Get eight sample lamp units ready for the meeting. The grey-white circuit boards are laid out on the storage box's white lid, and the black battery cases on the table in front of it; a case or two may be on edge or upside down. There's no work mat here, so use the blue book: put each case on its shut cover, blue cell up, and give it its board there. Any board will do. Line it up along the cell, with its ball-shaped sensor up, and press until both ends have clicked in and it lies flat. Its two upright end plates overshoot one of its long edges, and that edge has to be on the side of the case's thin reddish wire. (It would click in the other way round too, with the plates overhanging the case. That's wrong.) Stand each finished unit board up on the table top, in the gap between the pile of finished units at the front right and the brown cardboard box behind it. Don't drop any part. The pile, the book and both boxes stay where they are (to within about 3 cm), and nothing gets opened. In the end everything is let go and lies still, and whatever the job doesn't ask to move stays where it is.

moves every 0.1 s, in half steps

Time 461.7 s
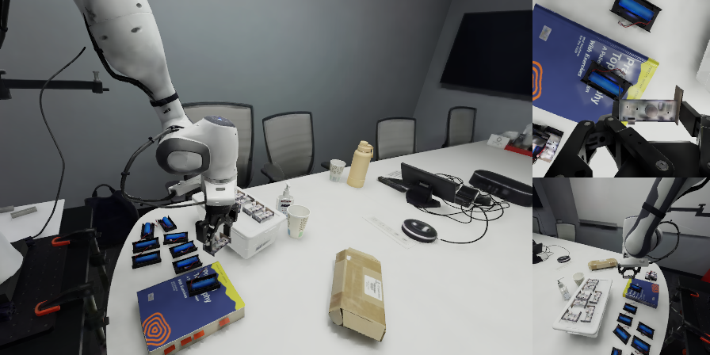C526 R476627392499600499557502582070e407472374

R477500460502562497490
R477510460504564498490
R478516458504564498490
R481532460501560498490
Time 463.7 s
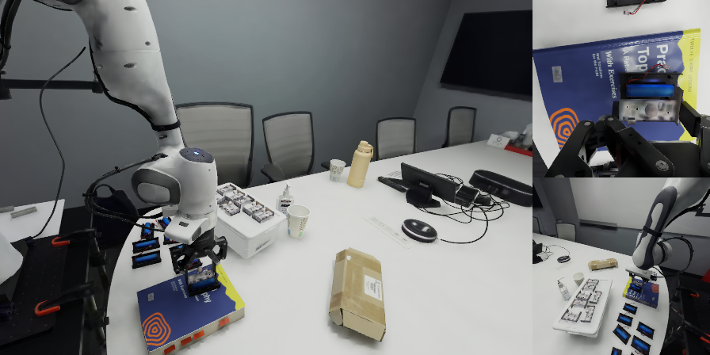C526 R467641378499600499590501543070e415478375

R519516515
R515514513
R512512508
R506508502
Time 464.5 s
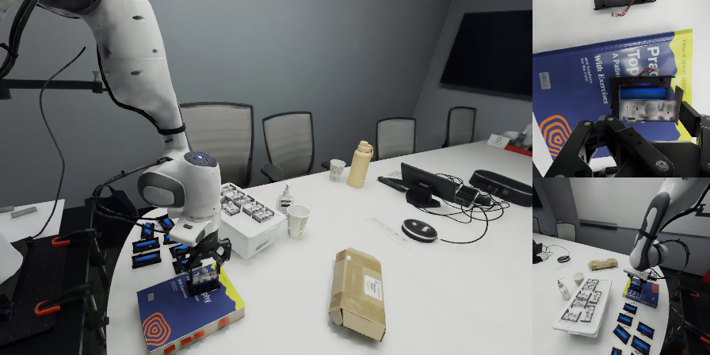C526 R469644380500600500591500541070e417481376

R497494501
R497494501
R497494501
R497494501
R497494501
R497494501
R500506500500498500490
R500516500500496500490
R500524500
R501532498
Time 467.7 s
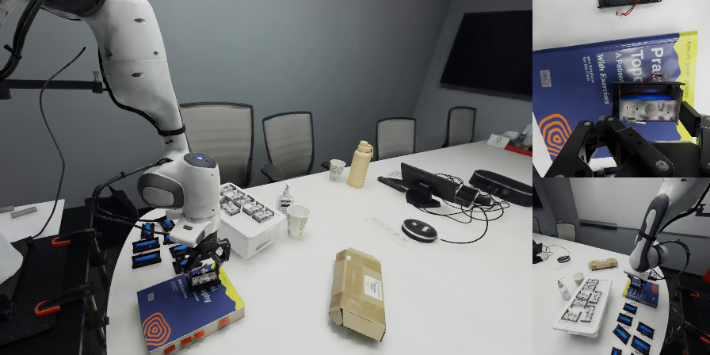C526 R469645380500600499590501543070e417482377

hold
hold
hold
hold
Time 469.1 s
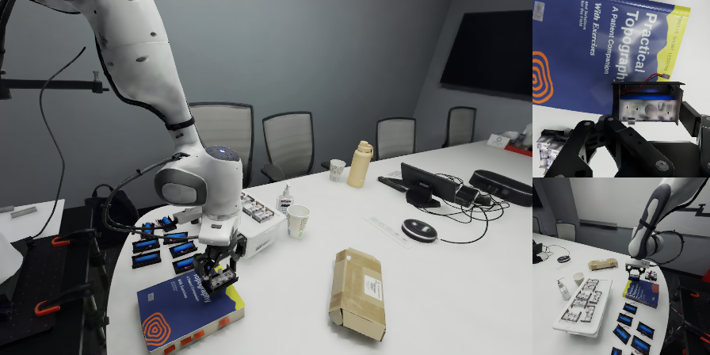C526 R481638374499600499574501567070e417479371

R598530463502440501490
R599536469502440501490
R600540471503440499490
R599542473503438499490
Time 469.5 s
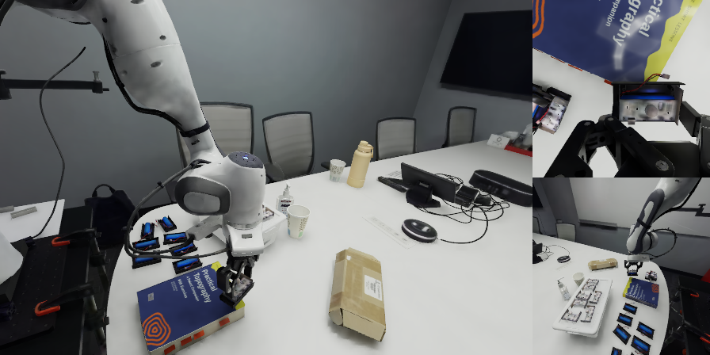C526 R495638367500600498550502586070e423484365

R600542474503438499490
R601542472502440501490
R601540472502440501490
R603542474504440501490
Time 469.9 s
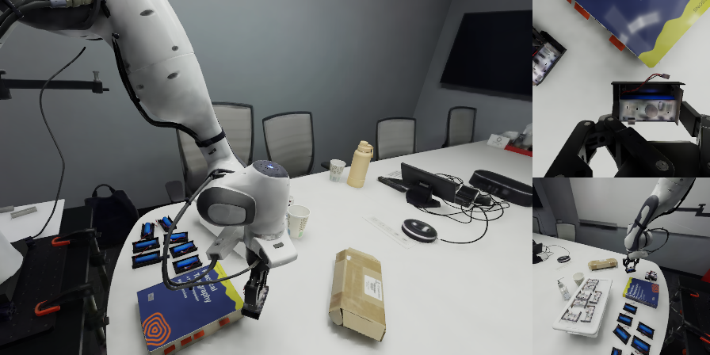C526 R508639361500600498524502597070e428490360

R603542474504440501490
R604542472504440501490
R602542471504440501490
R604542472504440501490
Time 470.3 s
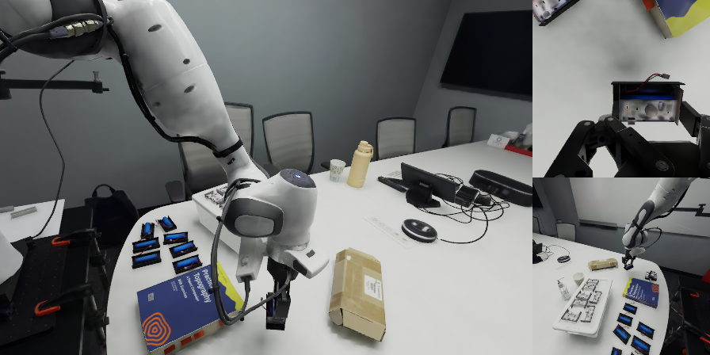C526 R520641356499600498497502600070e433497355

R604546472504440501490
R606548473506440499490
R606554473506440499490
R604560472506442499490
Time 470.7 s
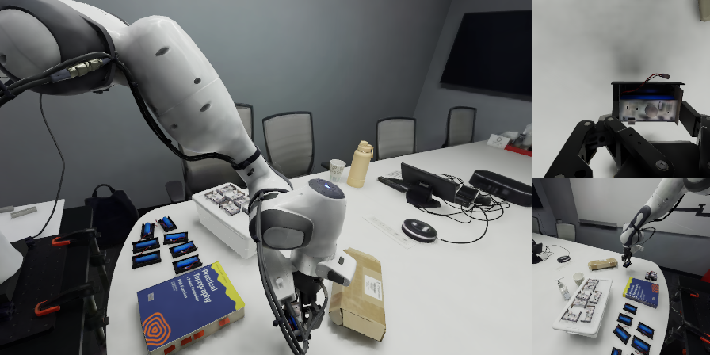C526 R532643351499600497469502595070e438507350

R597572475506448499490
R587578479506456499490
R575578486507466497490
R558568494505476496490
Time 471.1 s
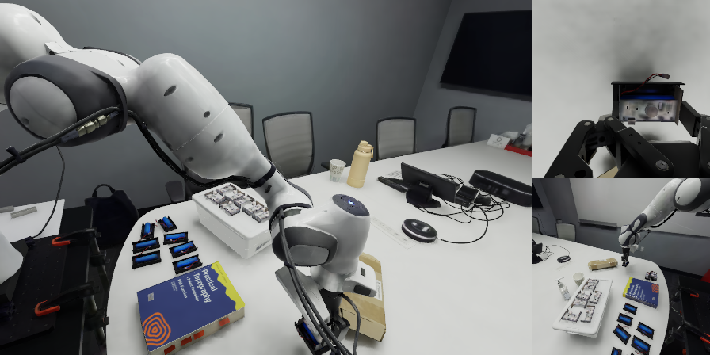C526 R542648348498600497451501587070e441520347

R544564496505484496490
R532560500505488496490
R524556500507490497490
R520554499507492497490
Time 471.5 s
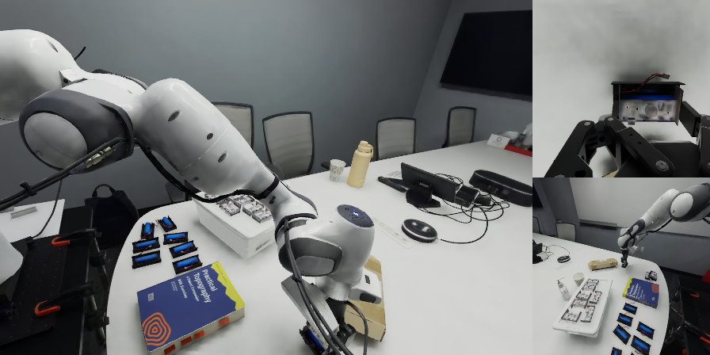C526 R545653347499600497448502585070e442528347

R518550498506492499490
R516542499506494499490
R510540500507494497490
R503540499505494496490
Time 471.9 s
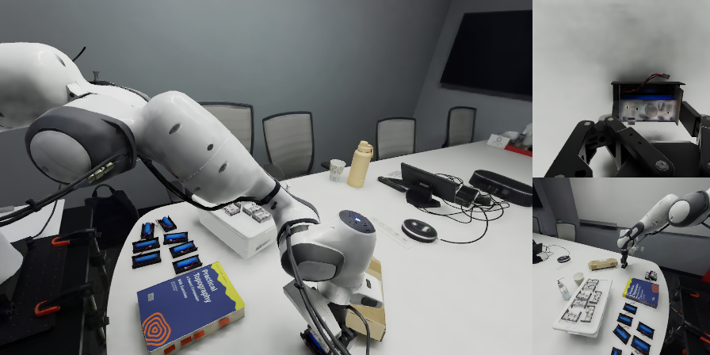C526 R546656347498600497446501584070e442533347

R498542499505496496490
R500538500505496496490
R503534499505496496490
R504530501505496496490
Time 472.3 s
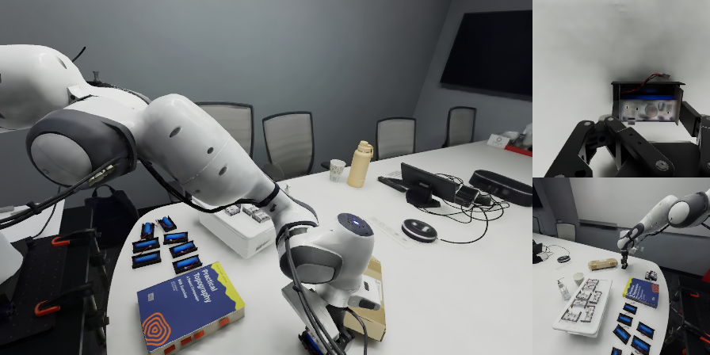C526 R545658347498600497446501584070e442534347

R506528499506496495490
R506528499506496495490
R506528499506496495490
R504526498505496496490
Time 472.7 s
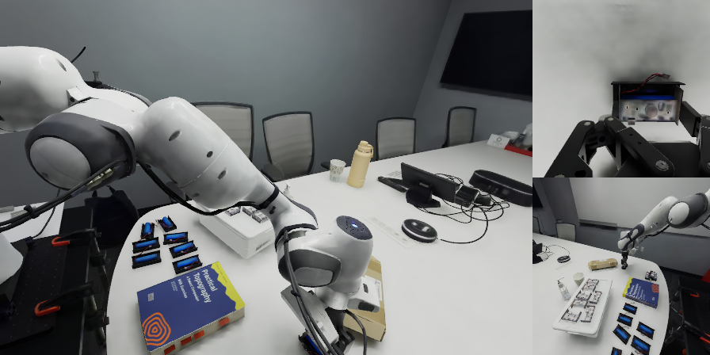C526 R545659347499600499446501584070e442535347

R503518499
R504508501
R506508502
R506508502
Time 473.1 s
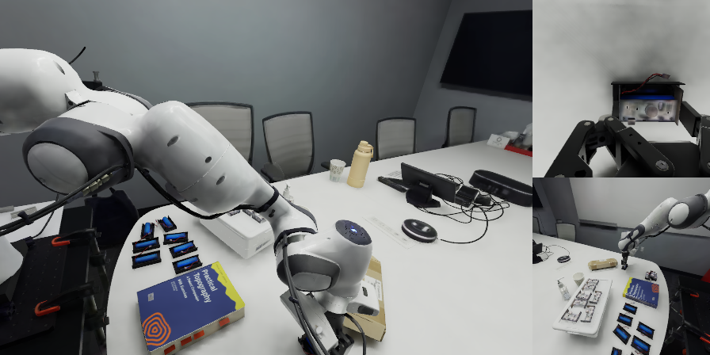C526 R546660347499600500445500583070e442536346

R506508502
R504506501
R503506502
R502506501
R502506501
R502506501
R502506501
R502506501
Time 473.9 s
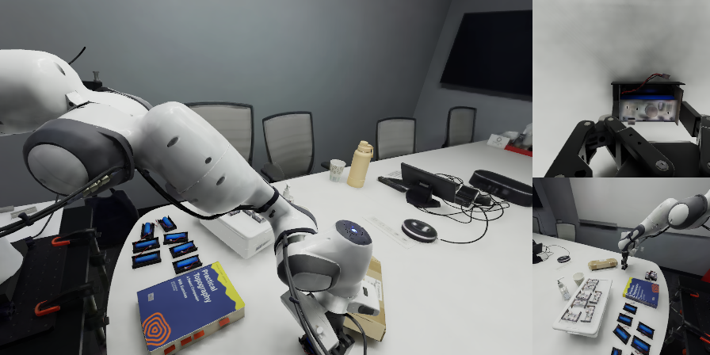C526 R546660347499600500445500583070e442536346

R502506501500500500514
R502506501500500500512
R502506501500500500512
R502504501500500500505
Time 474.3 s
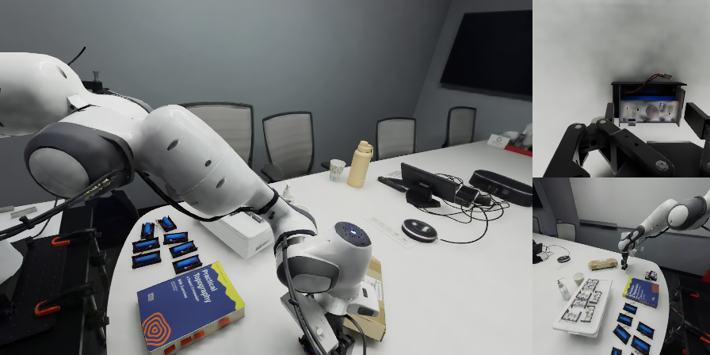C526 R546662347500600500445500583082e442537346

R499474502
R498444503
R482422512
R463408523
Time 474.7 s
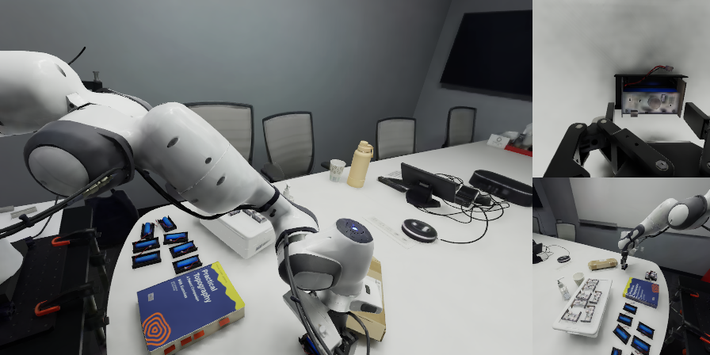C526 R548658348502600500444501583081e442535346

R432414536
R409424544498502506500
R388442550497504508500
R377456552497506508500
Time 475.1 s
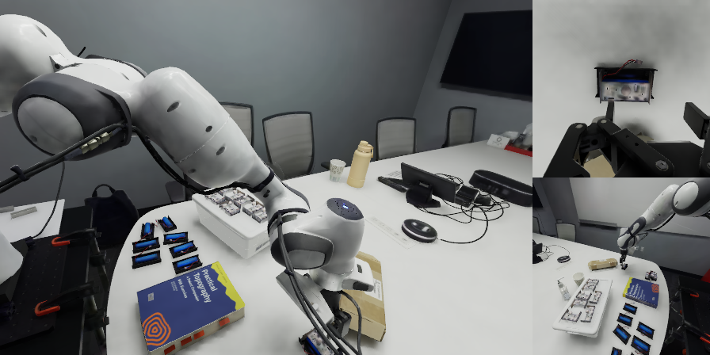C526 R543651355503600501443500582081e441522348

R372464548497508508500
R372468546495508507500
R374468542497510505479
R375468541495510504479
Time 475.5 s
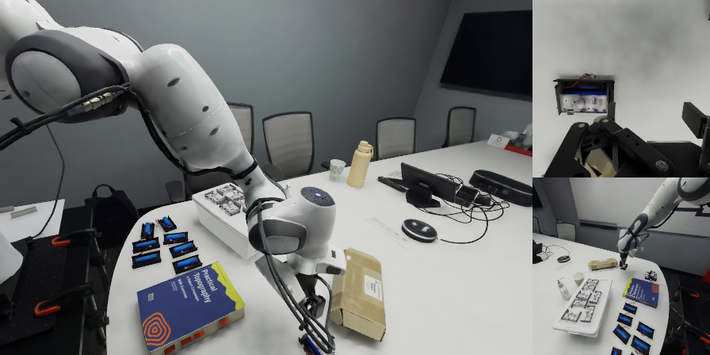C526 R531651364502600502443499582074e439511351

R377466537495510504482
R379466536495508504492
R381464532495508504500
R382466531495510504500
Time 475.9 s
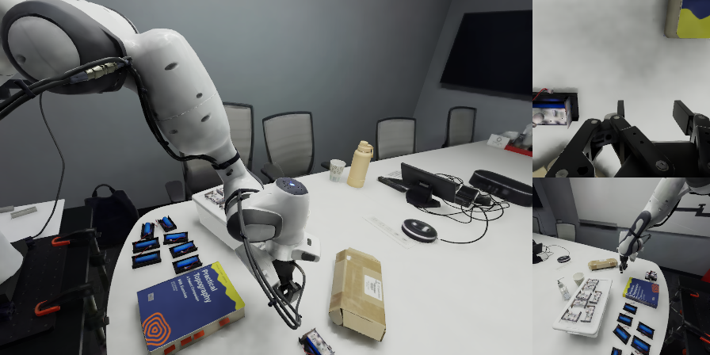C526 R518651373501600502443499582060e436504355

R385466530493510503500
R386466528493510503500
R388466530493510503500
R389466528493510503500
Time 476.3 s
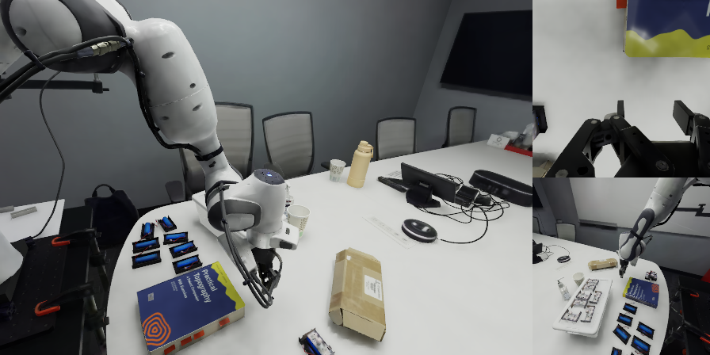C526 R506651382501600502443498582061e433498360

R390466526493510503500
R391468525493510503500
R394468524494510501500
R394468524494510501500
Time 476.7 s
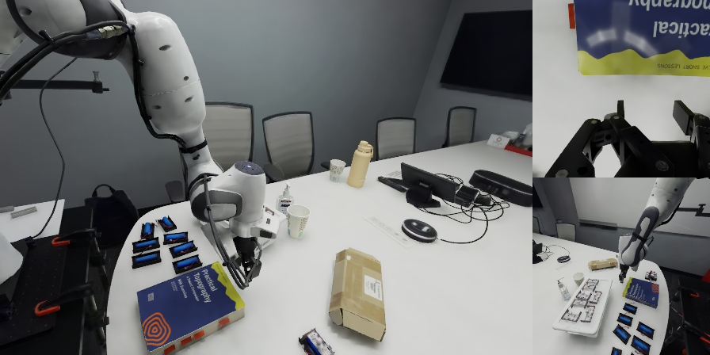C526 R494650391500600502443498582061e430494365

R395468523494510501500
R395468523494510501500
R397468524494512501500
R399468523494512501500
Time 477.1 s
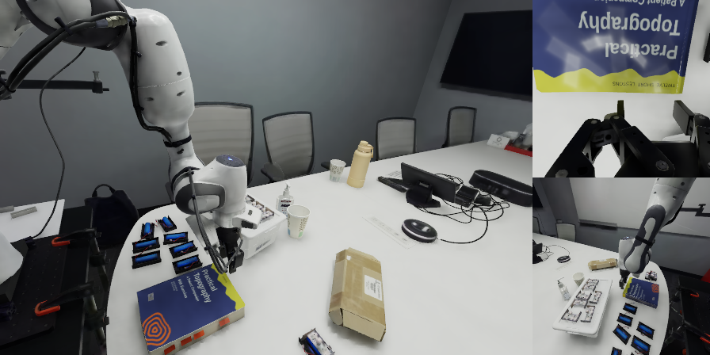C526 R482650399500600502443498582061e426491371

R399468523494512501500
R402468523494512501500
R402470523496512499500
R402470523496512499500
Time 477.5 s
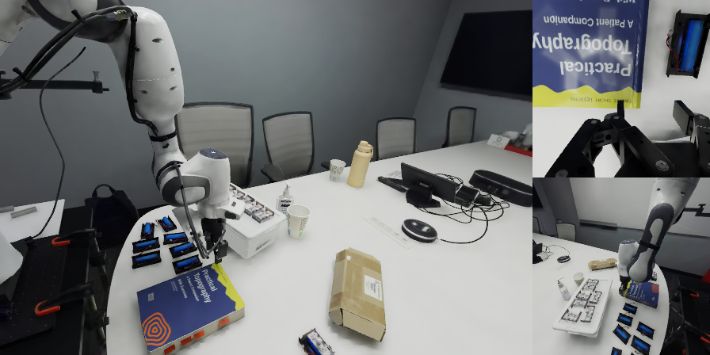C526 R470650407500600502443498582061e422488377

R407474519496514499500
R416478513494514501500
R430478503496514499500
R446486494496512499500
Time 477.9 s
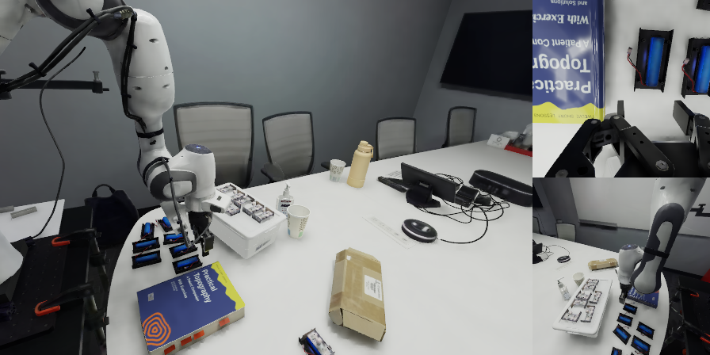C526 R460651413499600501444498583061e419487382

R459492486496512499500
R468496483496512499500
R475500480496514499500
R476502481496514499500
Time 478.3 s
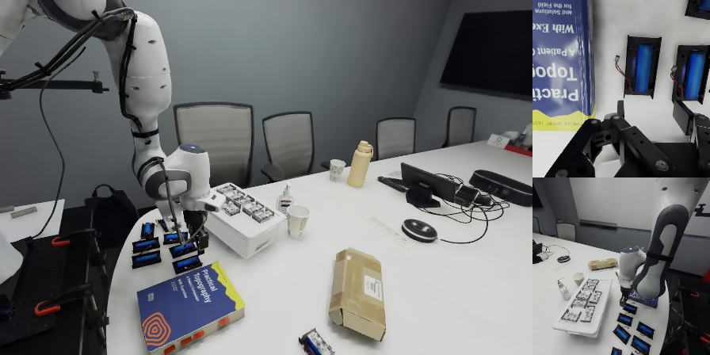C526 R456652415500600501444499583061e417488385

R479504481496512499500
R483508479496512499500
R487510477496512499500
R490508476496512499500
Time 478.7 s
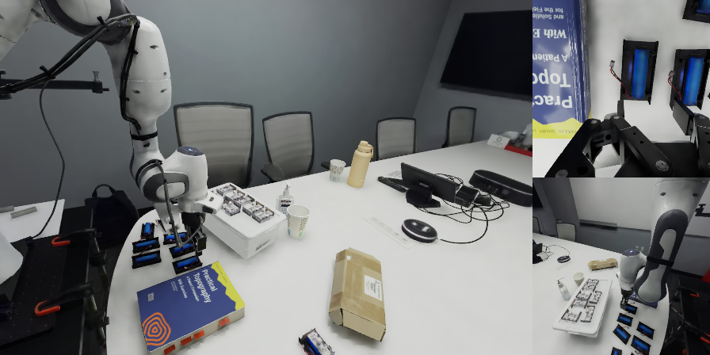C526 R454654416500600501444499583061e418489386

R493502475496512499500
R496498478496512499500
R497494479496512499500
R498492482496512499500
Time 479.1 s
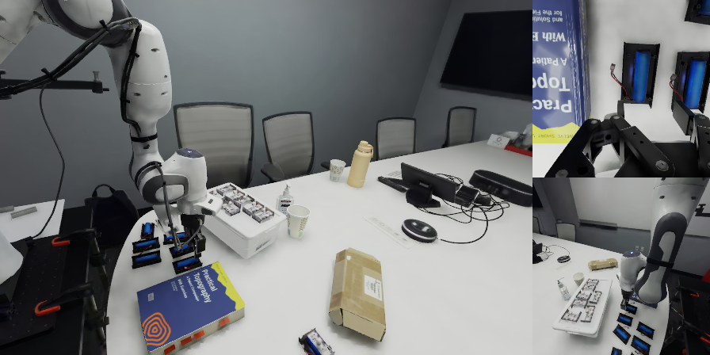C526 R454655415500600501445499583061e418490387

R496492481496512499500
R495492482496510499500
R492492487497506501500
R491492492
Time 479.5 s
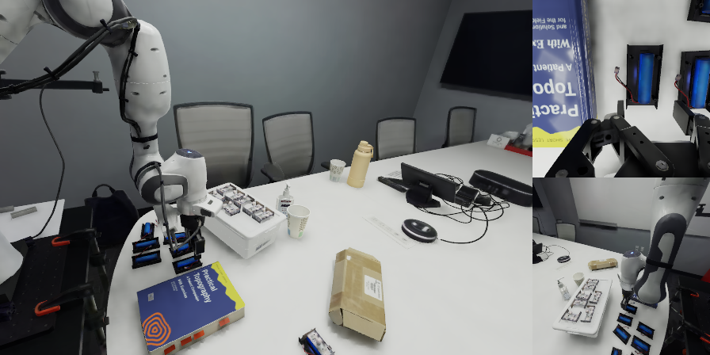C526 R454655413500600500448500586061e417490388

R492490494
R496490495
R499490497
R500492500
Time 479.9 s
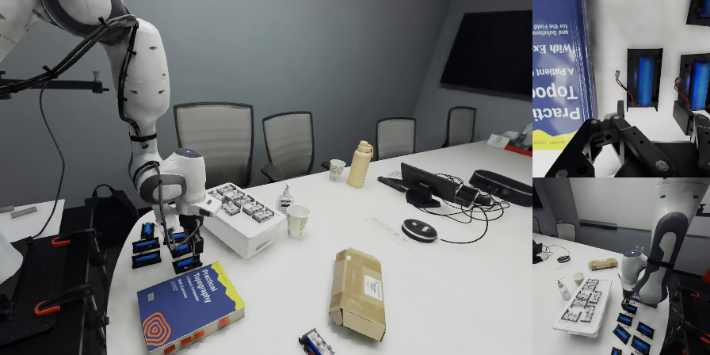C526 R453655413500600499449501586061e417489388

R500494500
hold
hold
hold
